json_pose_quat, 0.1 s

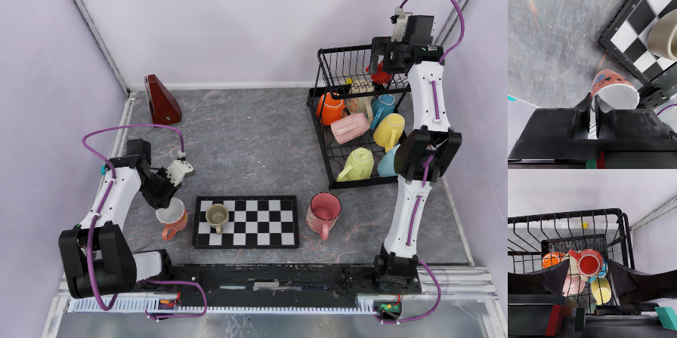R 601 -360 241, 78 1 -62, 1 -100 0, 86. L 205 311 91, 18 -26 -95, -78 -63 2, 7. Camera -171 20 942, 50 3 -87, 1 -100 -3
{"right": {"position": [0.601, -0.360, 0.241], "rotation": [0.004, -0.901, -0.004, -0.434], "gripper": 0.086}, "left": {"position": [0.205, 0.311, 0.091], "rotation": [0.080, 0.892, -0.423, 0.141], "gripper": 0.007}}

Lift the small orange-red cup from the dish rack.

{"right": {"position": [0.607, -0.358, 0.228], "rotation": [0.006, -0.906, 0.003, -0.422], "gripper": 0.087}, "left": {"position": [0.210, 0.313, 0.087], "rotation": [0.079, 0.890, -0.426, 0.141], "gripper": 0.030}}
